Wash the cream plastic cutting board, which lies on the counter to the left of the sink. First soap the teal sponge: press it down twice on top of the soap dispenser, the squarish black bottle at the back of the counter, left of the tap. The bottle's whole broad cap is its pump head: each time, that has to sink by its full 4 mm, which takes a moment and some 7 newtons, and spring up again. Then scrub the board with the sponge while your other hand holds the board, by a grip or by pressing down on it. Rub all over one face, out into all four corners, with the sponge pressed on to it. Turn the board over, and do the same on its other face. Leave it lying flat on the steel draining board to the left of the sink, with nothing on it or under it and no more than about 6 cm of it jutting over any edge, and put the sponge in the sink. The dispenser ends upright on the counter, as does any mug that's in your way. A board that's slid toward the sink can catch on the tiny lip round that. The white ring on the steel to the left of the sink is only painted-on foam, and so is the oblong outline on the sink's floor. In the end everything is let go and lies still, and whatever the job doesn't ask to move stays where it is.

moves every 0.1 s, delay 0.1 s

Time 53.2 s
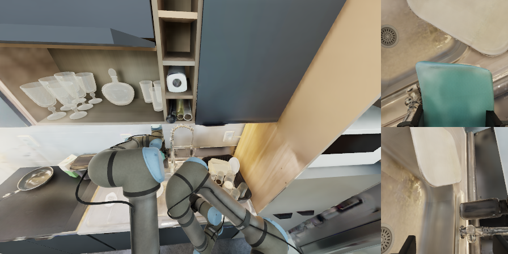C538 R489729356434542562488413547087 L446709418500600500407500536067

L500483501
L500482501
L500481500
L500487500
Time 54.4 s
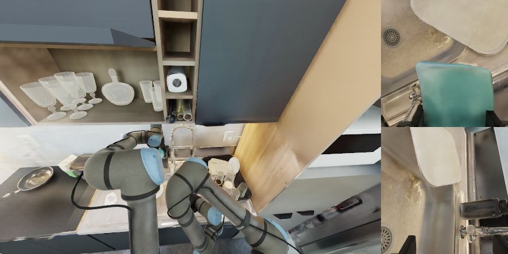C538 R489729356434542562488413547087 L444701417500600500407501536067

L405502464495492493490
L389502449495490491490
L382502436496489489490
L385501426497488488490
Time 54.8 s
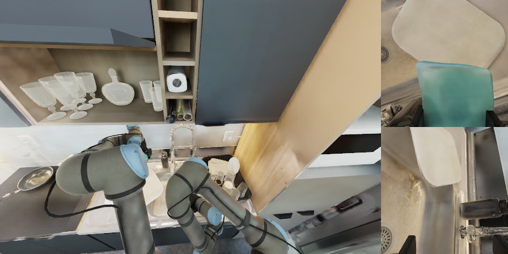C538 R489729356434542562488413547087 L411702404510599494404511526067

L395501420498488487490
L412499421500488488490
L430499428501489489490
L450498442502491492490
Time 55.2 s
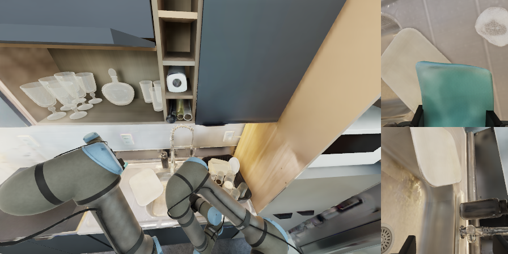C538 R489729356434542562488413547087 L374702376526596495404526511067

L470499463501494495490
L487499483501498498490
L497500496
hold
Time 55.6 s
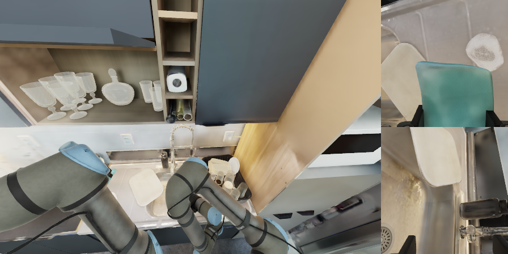C538 R489729356434542562488413547087 L364702363532595498405532506067

hold
hold
R493504500501498499500
R474514500502492496500
R447527499503485492500
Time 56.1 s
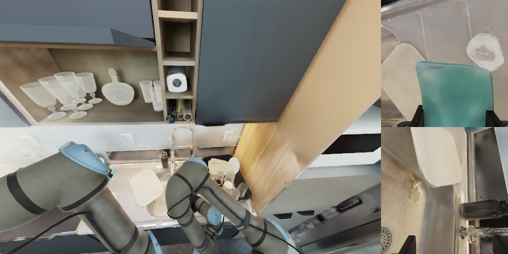C538 R488729356434543561487412546087 L364702363532595498405532506067

R424536496504479489500
R409537493506476489500
R405533491507474489500
R411527489507476491500
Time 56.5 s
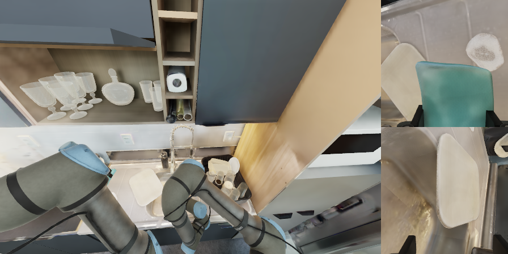C538 R461742354426549546465413535087 L364702363532595498405532506067

R427519489505480492500
R452510492504487496500
R479504496502494498500
R494499499
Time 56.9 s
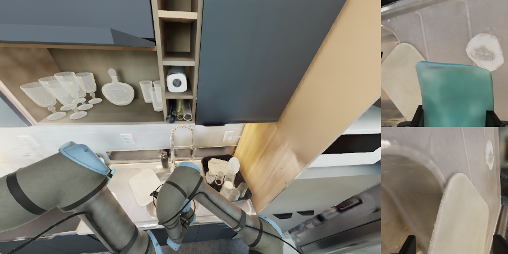C538 R437749351421553531451415520087 L364702363532595498405532506067

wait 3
R495502502
R490504505
R489505505
R489507505
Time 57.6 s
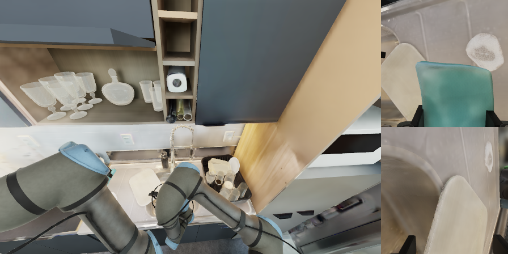C538 R434749351421553531451415519087 L364702363532595498405532506067

R489507505
R489507505
R490506504
R488507504
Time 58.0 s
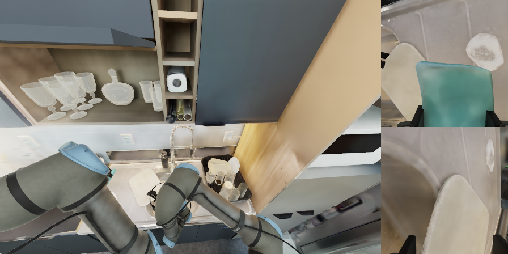C538 R430751353421553531451415519087 L364702363532595498405532506067

R489506504
R489507505
R489507505
R489507505
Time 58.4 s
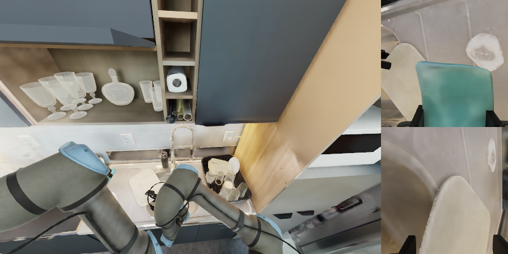C538 R426753355421553531451415519087 L364702363532595498405532506067

R494501502
R499496501
R504492504500501501500
R507490508501503503500
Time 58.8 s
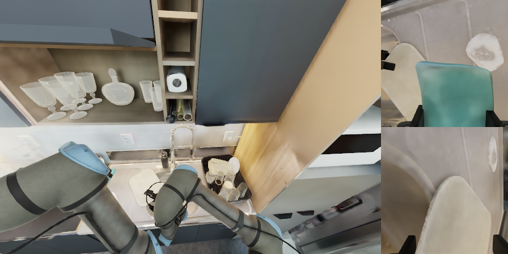C538 R424754356421553531451415519087 L364702363532595498405532506067

R509489511502505504500
R509489511503505504500
R510491511502505504500
R510491511502505504500
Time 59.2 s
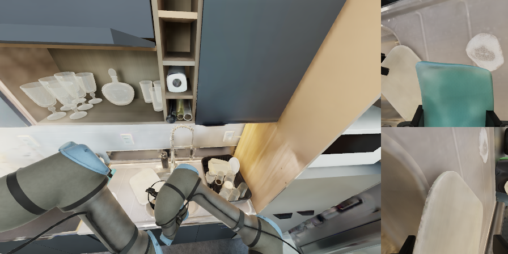C538 R427750359421549536455413520087 L364702363532595498405532506067

R511491511502506504500
R510491510502505503500
R511491510502505504500
R510491510502505504500
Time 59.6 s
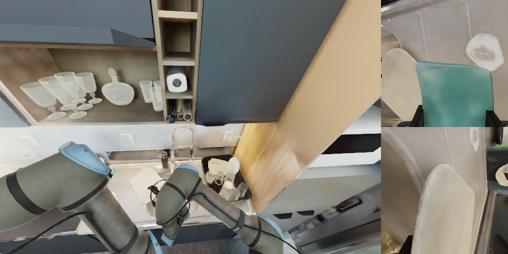C538 R430747363421544543461410520087 L364702363532595498405532506067

R510490511503505504500
R510491511502505503500
R511491511502505504500
R511491511502505504500
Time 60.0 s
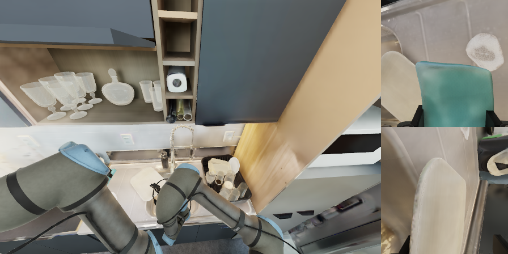C538 R433743366422539549466408520087 L364702363532595498405532506067

R510490511502505504500
R510490511502505504500
R510490510502505504500
R510490510503505504500
